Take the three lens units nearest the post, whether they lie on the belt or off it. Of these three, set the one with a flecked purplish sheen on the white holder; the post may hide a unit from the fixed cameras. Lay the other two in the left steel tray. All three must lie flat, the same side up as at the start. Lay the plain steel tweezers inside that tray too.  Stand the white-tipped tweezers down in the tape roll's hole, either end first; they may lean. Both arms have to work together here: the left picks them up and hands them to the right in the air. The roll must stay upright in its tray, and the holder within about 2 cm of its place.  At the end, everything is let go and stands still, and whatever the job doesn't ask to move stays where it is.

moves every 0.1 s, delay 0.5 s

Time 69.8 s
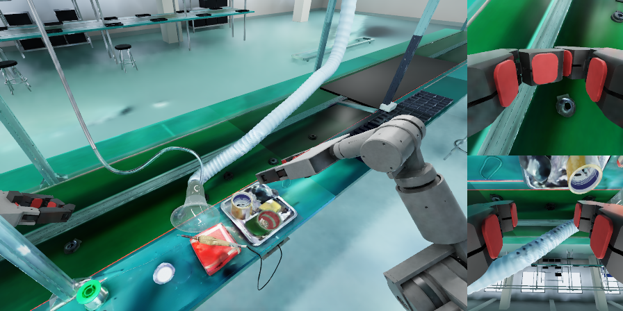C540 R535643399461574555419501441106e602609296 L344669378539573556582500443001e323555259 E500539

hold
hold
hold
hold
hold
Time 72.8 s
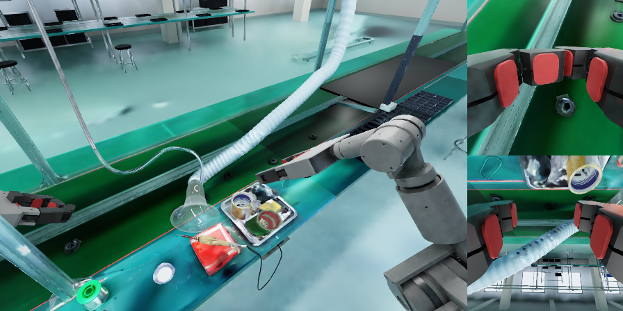C540 R535643399461574555419501441106e602609296 L345669378539573556582500443001e323555259 E500539

hold
hold
hold
hold
hold
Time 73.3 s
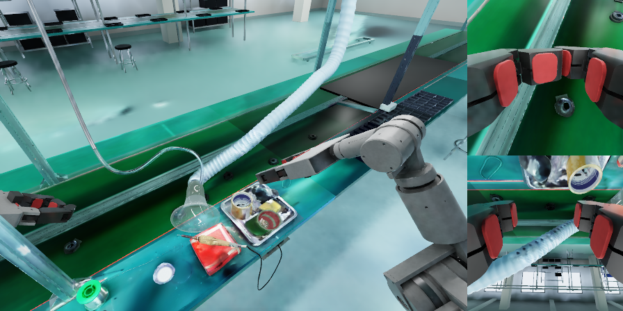C540 R535643399461574555419501441106e602609296 L345669378539573556582500443001e323555259 E500539

hold
hold
hold
hold
hold
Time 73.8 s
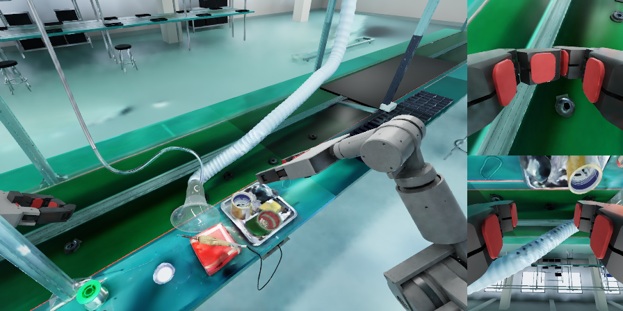C540 R535643399461574555419501441106e602609296 L345670378539573556582500443001e323555259 E500539

hold
hold
hold
hold
hold
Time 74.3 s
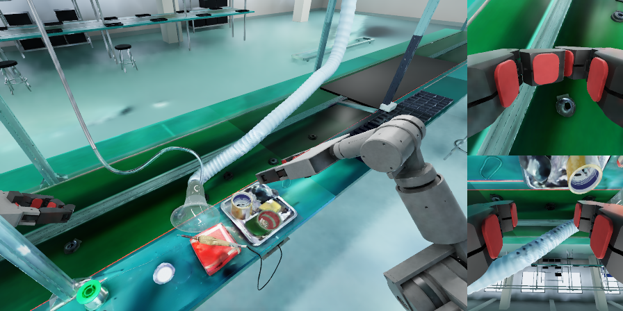C540 R535643399461574555419501441106e602609296 L345670378539573556582500443001e323555259 E500539

hold
hold
hold
hold
hold
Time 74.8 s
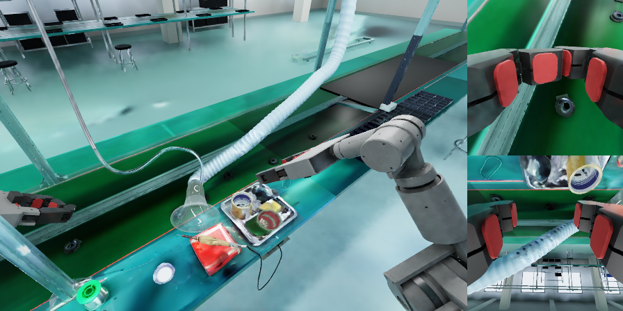C540 R535643399461574555419501441106e602609296 L345670378539573556582500443001e323555259 E500539

hold
hold
hold
hold
hold
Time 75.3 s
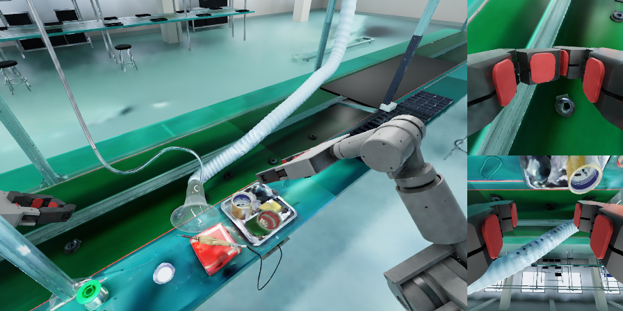C540 R535643399461574555419501441106e602609296 L345670378539573556582500443001e323555259 E500539

hold
hold
hold
hold
hold
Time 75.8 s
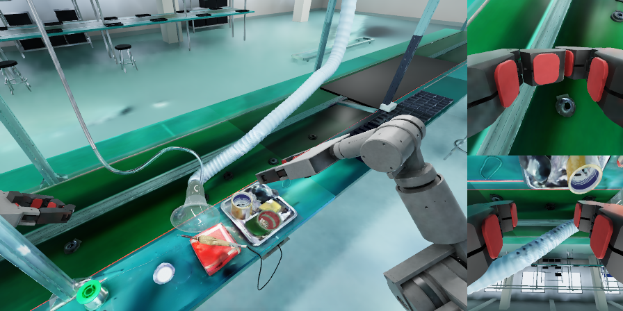C540 R535643399461574555419501441106e602609296 L345670378539573556582500443001e323555259 E500539

hold
hold
hold
hold
hold
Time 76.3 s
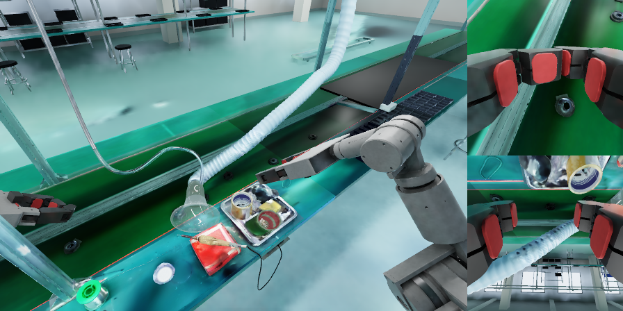C540 R535643399461574555419501441106e602609296 L345670378539573556582500443001e323555259 E500539

hold
hold
hold
hold
hold
hold
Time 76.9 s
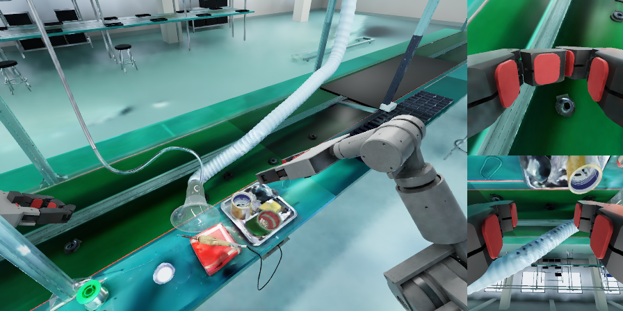C540 R535643399461574555419501441106e602609296 L345670378539573556582500443001e323555259 E500539

hold
hold
hold
hold
hold
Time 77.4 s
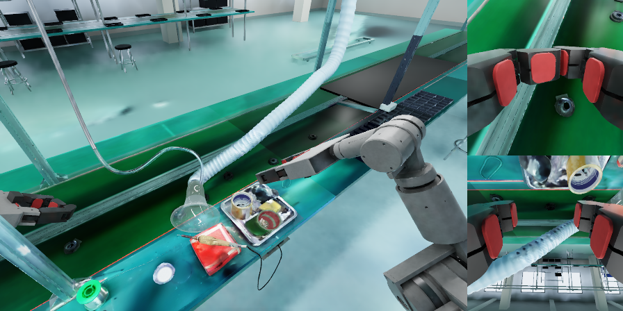C540 R535643399461574555419501441106e602609296 L345670378539573556582500443001e323555259 E500539

hold
hold
hold
hold
hold
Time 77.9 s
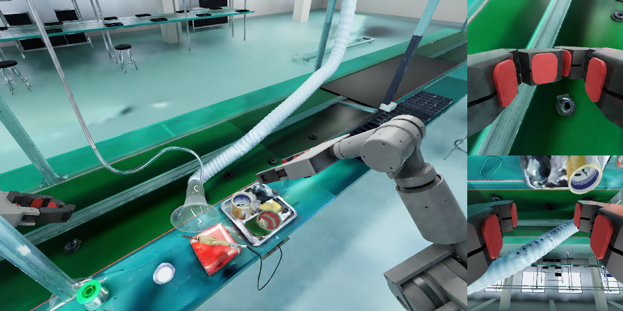C540 R535643399461574555419501441106e602609296 L345670378539573556582500443001e323555259 E500539

hold
hold
hold
hold
hold
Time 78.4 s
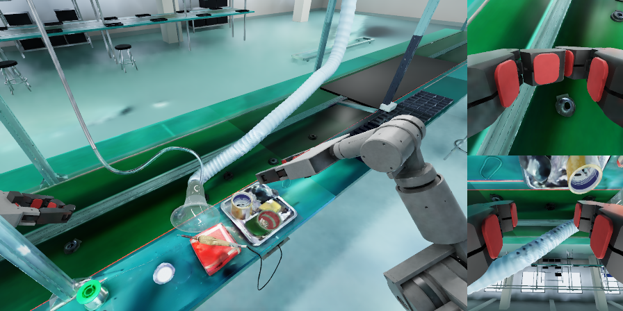C540 R535643399461574555419501441106e602609296 L345670378539573556582500443001e323555259 E500539

hold
hold
hold
hold
hold
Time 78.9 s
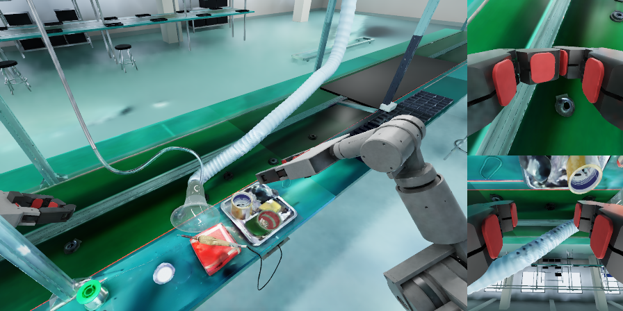C540 R535643399461574555419501441106e602609296 L345670378539573556582500443001e323555259 E500539

hold
hold
hold
hold
hold
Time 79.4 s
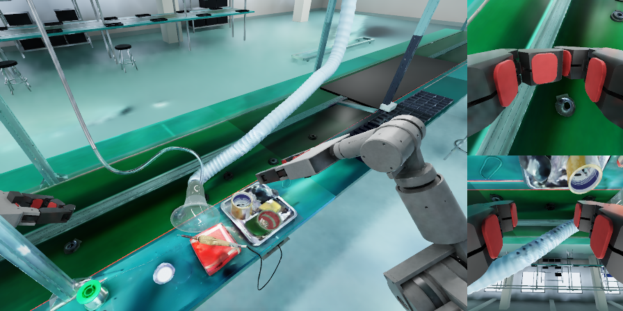C540 R535643399461574555419501441106e602609296 L345670378539573556582500443001e323555259 E500539

hold
hold
hold
hold
hold
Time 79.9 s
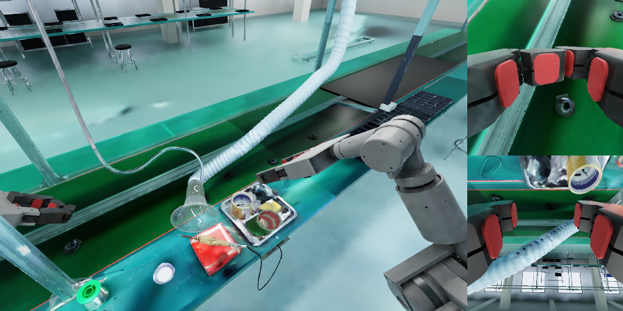C540 R535643399461574555419501441106e602609296 L345670378539573556582500443001e323555259 E500539

hold
hold
hold
hold
hold
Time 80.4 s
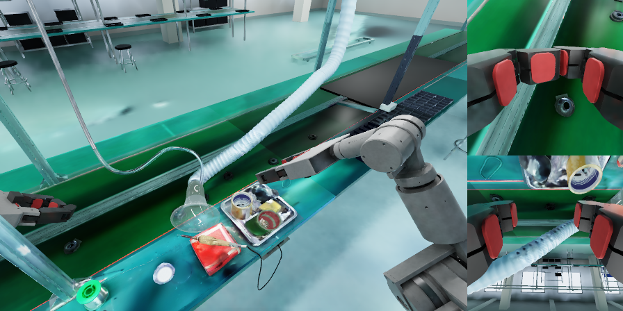C540 R535643399461574555419501441106e602609296 L345670378539573556582500443001e323555259 E500539

hold
hold
hold
hold
hold
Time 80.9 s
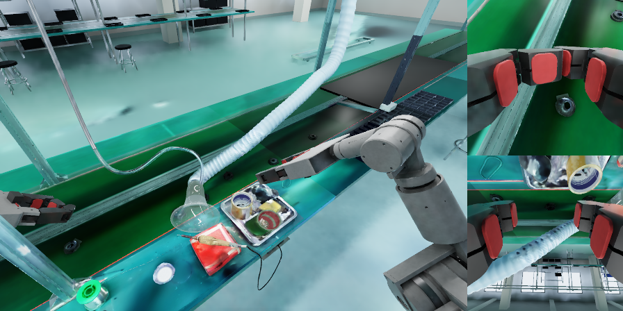C540 R535643399461574555419501441106e602609296 L345670378539573556582500443001e323555259 E500539

hold
hold
hold
hold
hold
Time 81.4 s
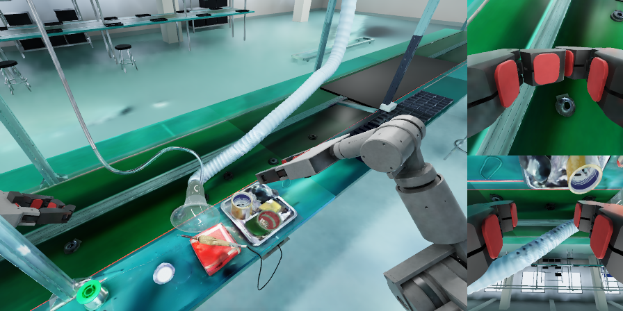C540 R535643399461574555419501441106e602609296 L345670378539573556582500443001e323555259 E500539

hold
L503500493499501499540
L507500487499501498540
L508501485499501498540
L509501484499502499540
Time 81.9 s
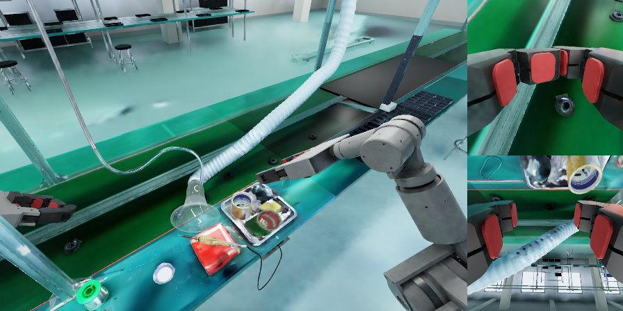C540 R535643399461574555419501441106e602609296 L345670378539573556582500443001e323555259 E500539

L508502484498502499540
L507503485498501499530
L508507482499500499517e499523477
L508510479498499500500
L504515479498497500500
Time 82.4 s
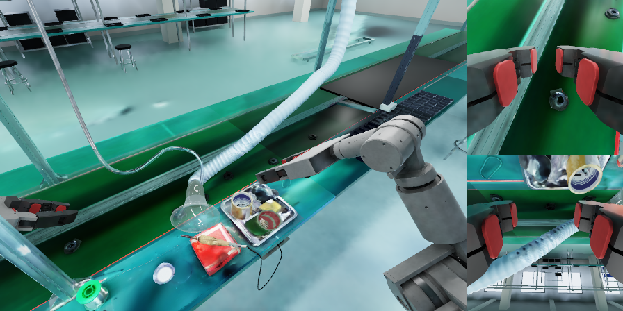C540 R535643399461574555419501441106e602609296 L346671373541573554581497442064e321560253 E500539

L500516482500495500500
L493523482503491501500
L487529483504487502500
L487526489504489502500
L490521493503492502500
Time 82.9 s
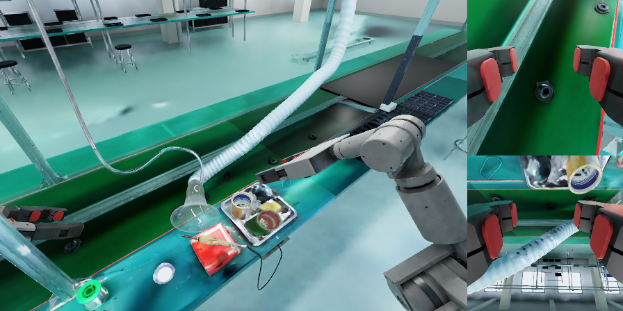C540 R535643399461574555419501441106e602609296 L351673364542574553581494442106e321570241 E500539

L494511498502495501500
L498503499
hold
hold
hold
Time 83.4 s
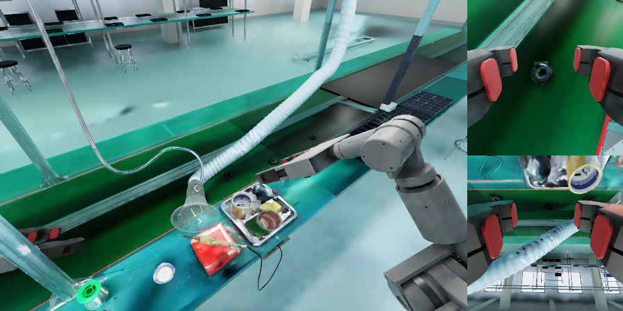C540 R535643399461574555419501441106e602609296 L347685356531572562590499457106e324583223 E500539

L500502500
L500504500500499501500
L500504499500498501500
L500504500500498501500
L500504500500497501500
L500504500
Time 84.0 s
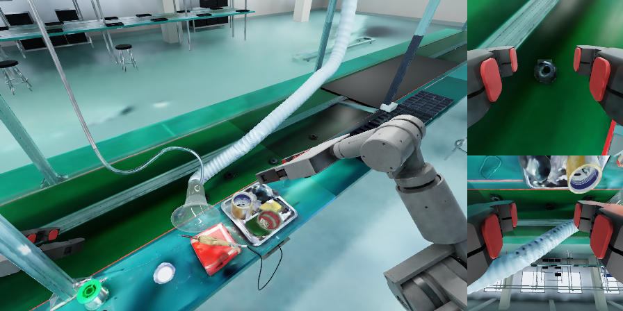C540 R535643399461574555419501441106e602609296 L346687356529571564591500459106e325584220 E500539

L500505499500498500500
L500503500500498500500
L500503500500498501500
L500504499500498501500
L500504499500498501500
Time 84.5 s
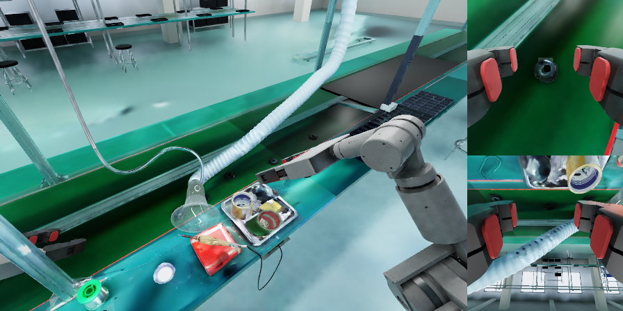C540 R535643399461574555419501441106e602609296 L346689356525571566593501463106e325584219 E500539

L500504500500498501500
L500504500
L499504500
L500504500
L501504500
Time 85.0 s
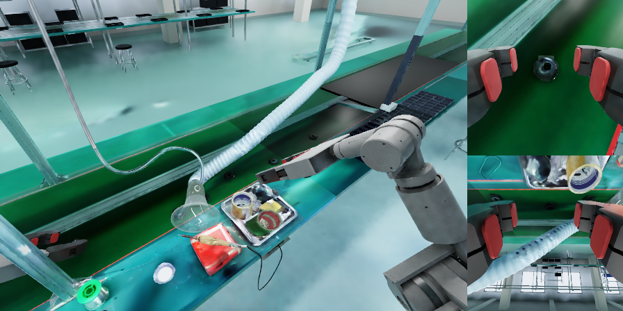C540 R535643399461574555419501441106e602609296 L346690356522571567594502467106e325583219 E500539

L500503500
L499502500
L500502500
L500502500
L500500500
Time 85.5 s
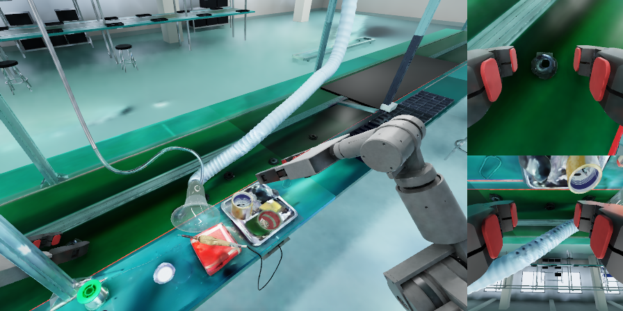C540 R535643399461574555419501441106e602609296 L347693356521572567594503467106e325583219 E500539

L500500500
hold
L500499500
L500499499
hold
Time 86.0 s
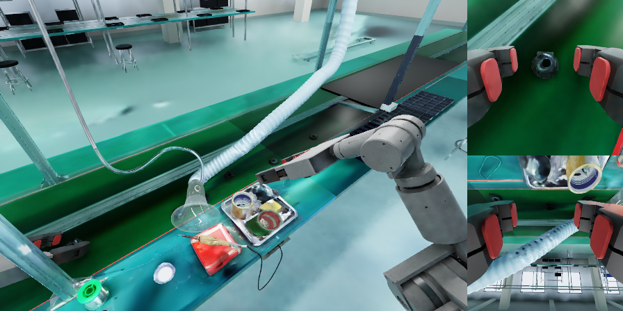C540 R535643399461574555419501441106e602609296 L347693356521571567594503467106e325584219 E500539

L500500499500500500493
L500500500500500500493
L499500500500500500485
L500500500500500500485
L500501500500500500485
L500502500500500500485
L500501500500500500485
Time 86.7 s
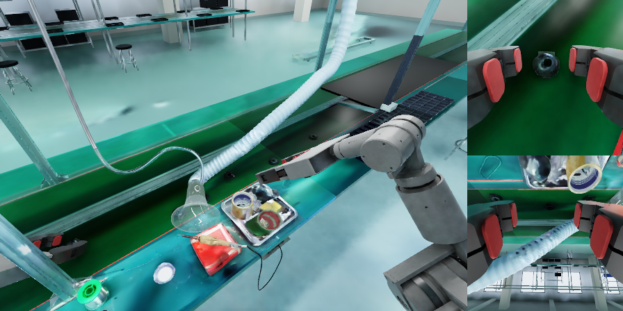C540 R535643399461574555419501441106e602609296 L346693356520571567595503468095e325584219 E500539

L500502500500500500485
L500501500500500500485
L500500500500500500485
L500499500500500500486
L500498500500500500494
